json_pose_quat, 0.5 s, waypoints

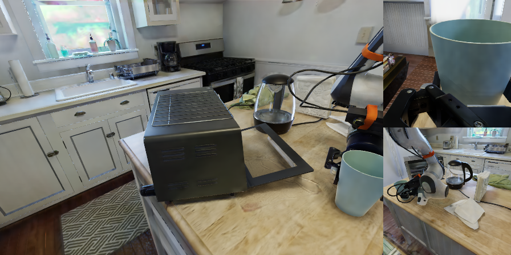R 336 19 64, -19 96 -19, 98 19 -1, 74. Camera 311 465 389, 72 -52 -45, -62 -78 -8
{"arm": {"position": [0.336, 0.019, 0.064], "rotation": [0.494, -0.491, -0.593, -0.404], "gripper": 0.074}}

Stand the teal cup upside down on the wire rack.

{"arm": {"position": [0.337, 0.012, 0.132], "rotation": [0.491, -0.493, -0.594, -0.404], "gripper": 0.035}}
